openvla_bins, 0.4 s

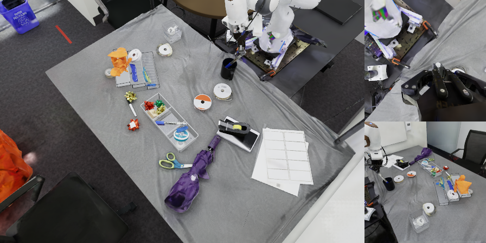R 320 -364 1224, 33 45 83, -15 90 -42, 13. Camera 1129, 0 -45 -89

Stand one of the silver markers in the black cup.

128 128 128 128 129 129 0
